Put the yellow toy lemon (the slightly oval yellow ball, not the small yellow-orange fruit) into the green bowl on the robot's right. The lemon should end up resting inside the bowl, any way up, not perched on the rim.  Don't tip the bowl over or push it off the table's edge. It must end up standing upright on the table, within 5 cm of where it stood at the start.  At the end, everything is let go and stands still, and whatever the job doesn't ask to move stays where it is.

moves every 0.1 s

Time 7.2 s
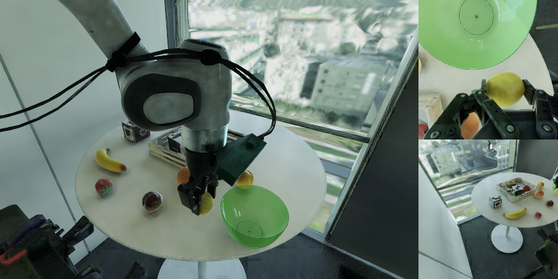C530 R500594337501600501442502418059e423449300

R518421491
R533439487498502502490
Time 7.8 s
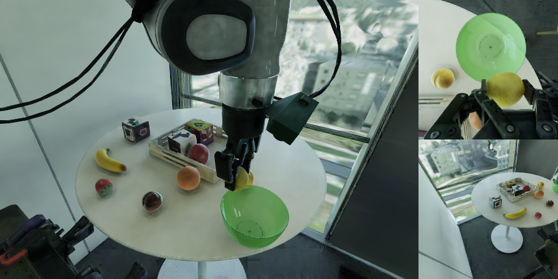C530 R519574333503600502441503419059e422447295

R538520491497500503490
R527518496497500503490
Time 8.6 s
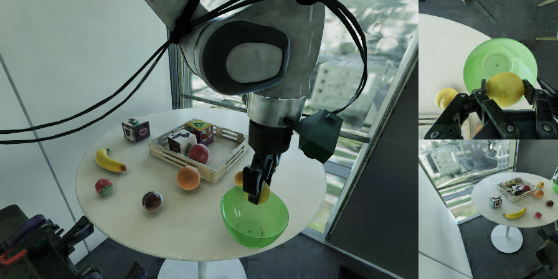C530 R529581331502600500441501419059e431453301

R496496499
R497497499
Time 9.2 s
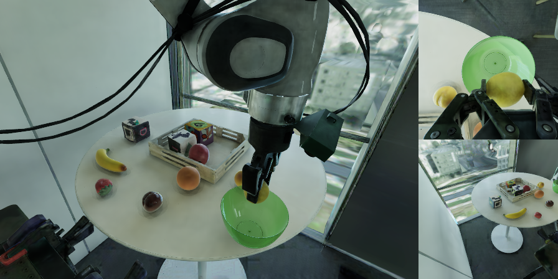C530 R528580331499600499441499419059e431453301

hold
R500511498
R500522497
R500540497
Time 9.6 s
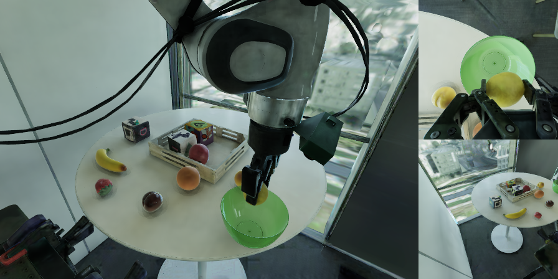C530 R528582330498600499441498420059e432454301

R501555498
R503560499
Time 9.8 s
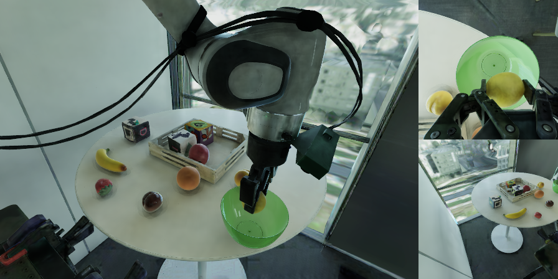C530 R527589330497600499440498420059e435456303

R503559500
R503548500501499497490
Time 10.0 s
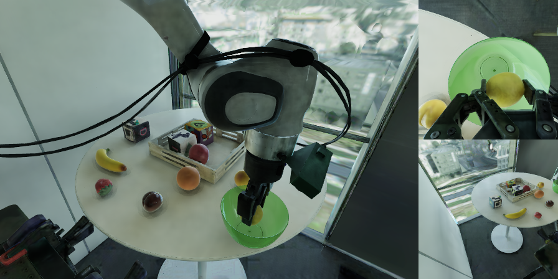C530 R527598330497600499440497420059e439460305

R504536501501499497490
R505522502501499497490
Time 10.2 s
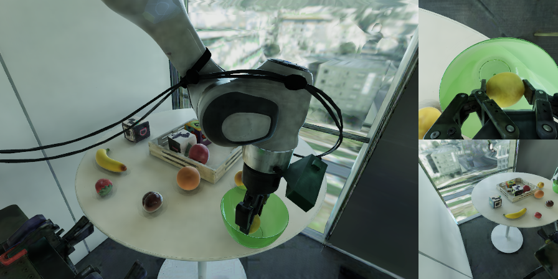C530 R527603329497600499441497420059e441463307

R506513502501499497490
R507507503501499497490
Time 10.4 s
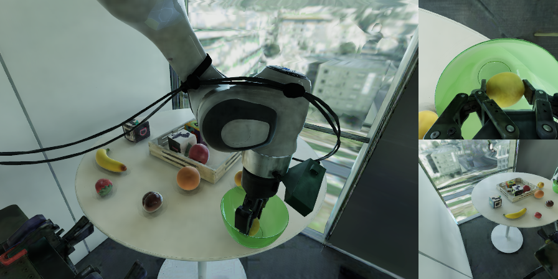C530 R527605329497600499441497420059e442463307

R507504503501499497490
R506503503501500497490
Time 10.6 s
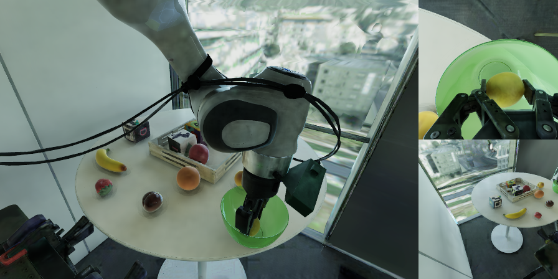C530 R527605329497600499441497420059e442464307

R505503503501500497490
R505503503501500497490
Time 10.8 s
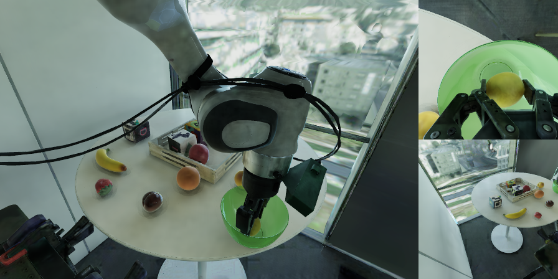C530 R528605330498600499441498420059e442464307

R503503502
R502502500
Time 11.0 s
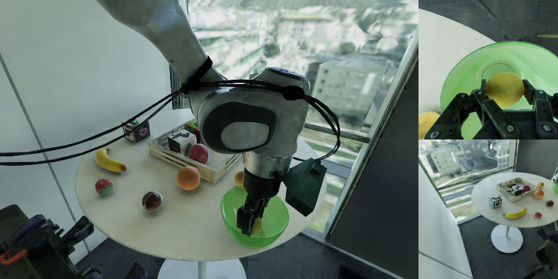C530 R528606330499600500441499420059e442464307

hold
hold
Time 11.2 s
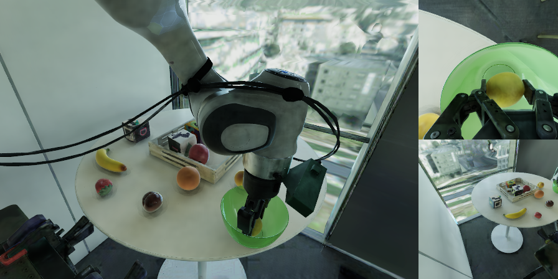C530 R529606330500600500441500420059e443464307

hold
R498499500
R498499500
R498499500
R498499500
R498499500
R498499500
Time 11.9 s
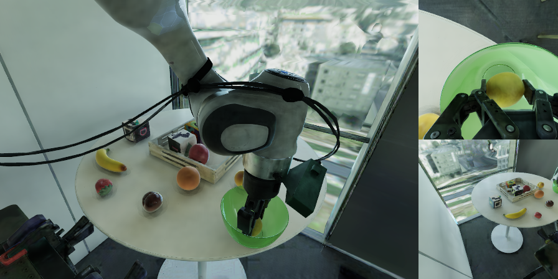C530 R529606330500600500441500420059e443464307

R499499500500500500514
R499499500500500500511
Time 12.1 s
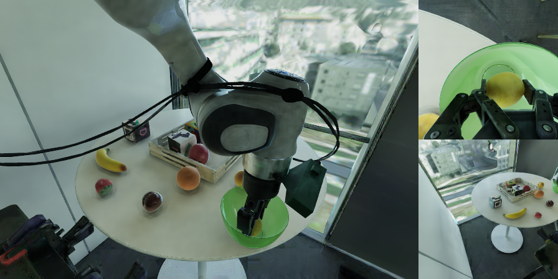C530 R528606330500600500441500420063e443464307

R499498500500500500511
hold
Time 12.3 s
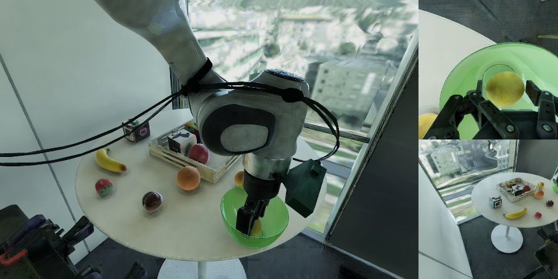C530 R528606330500600500441500420071e443464307

hold
hold
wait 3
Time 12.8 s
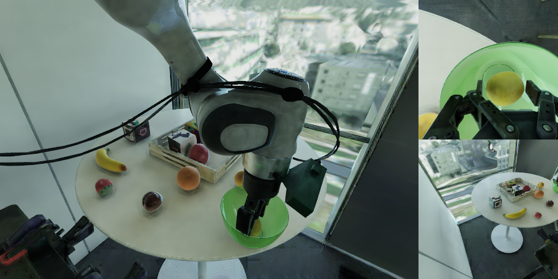C530 R528606330500600500441500420071e442464307

hold
hold
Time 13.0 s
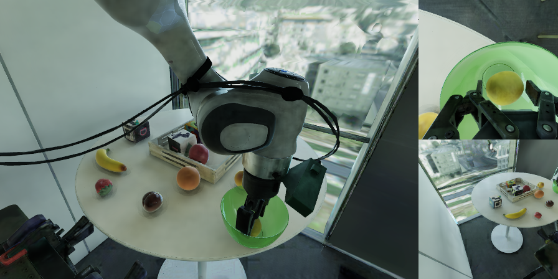C530 R528606330500600500441500420071e442464307

R500492500
R500485500
R500466500
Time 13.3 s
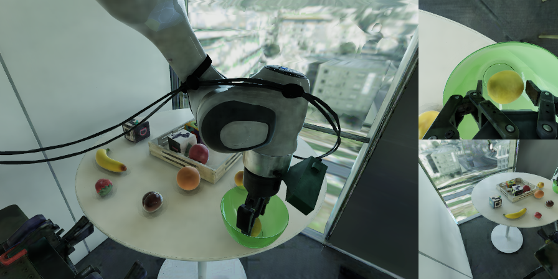C530 R529604331501600501441501420071e442463306

R498451499
R496434497
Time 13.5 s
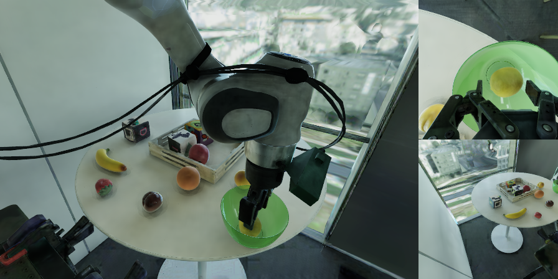C530 R529600331501600502441502419071e440461305

R495424495
R493426494497501501500
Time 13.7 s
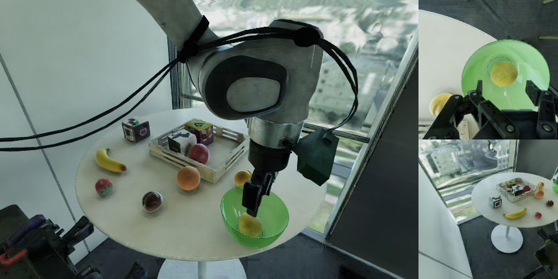C530 R530587332501600502442503418071e435456301

R493433494497502501500
R493450494497502502500
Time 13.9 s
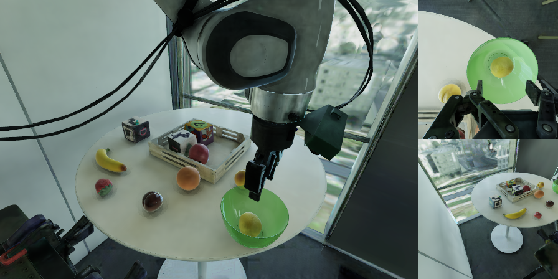C530 R530576332501600503443503418071e431452298

R494466494496502502500
R495483493496502502500
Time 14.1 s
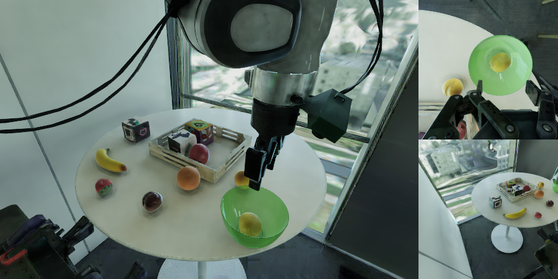C530 R529570332501600504443504418071e428450296

R497494493495503501500
R498500494495503501500
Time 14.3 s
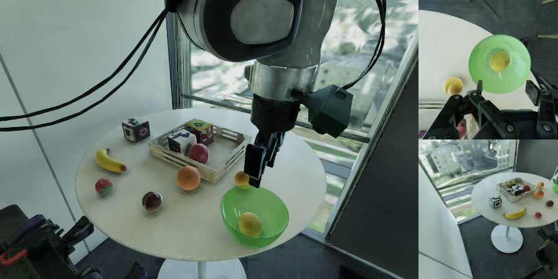C530 R528569332501600504443504418071e427449295

R499501494495503501500
R499501495496502501500
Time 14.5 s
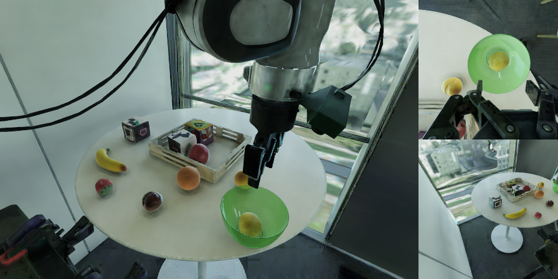C530 R528570331501600503443503418071e427449296

R500500494496502501500
R501500495497502501500
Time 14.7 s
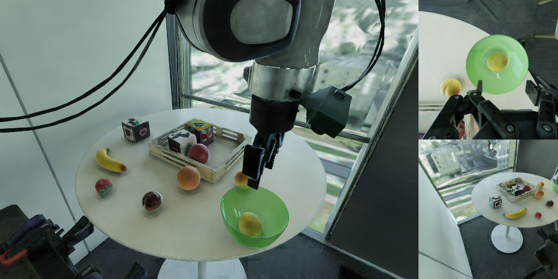C530 R528570331501600501442501419071e427449296

R501500497498502501500
R502499499
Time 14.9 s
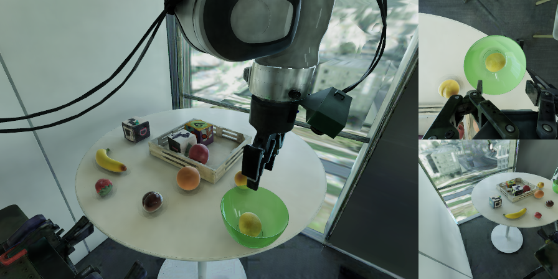C530 R527570330500600500441500419071e427449296

R503499501
R503499502
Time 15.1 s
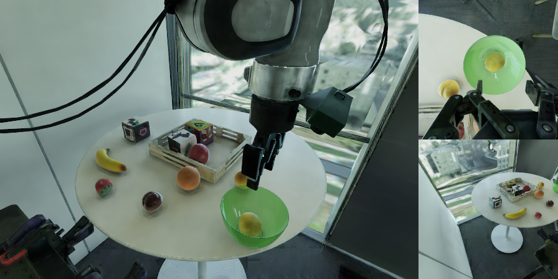C530 R528569330500600500441500420071e427449296

R503500501
R503501501
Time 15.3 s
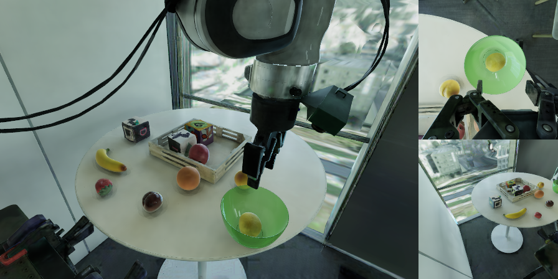C530 R528569330500600500441500420071e427449296

R502502500
R502503500
